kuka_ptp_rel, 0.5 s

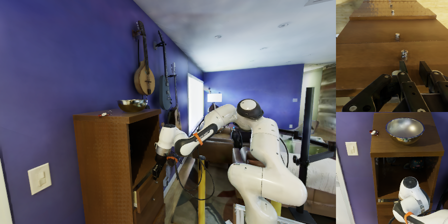R joints 79 -44 -85 -136 -59 134 30, 538 -55 194, 29 6 -96, -6 100 4, 24. Camera 113 620 695, 43 -89 -12, -90 -43 -4

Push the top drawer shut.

PTP_REL {A1 3.61, A2 0.07, A3 -2.41, A4 2.68, A5 0.30, A6 -0.40, A7 -0.06}
GRIP(24.2)
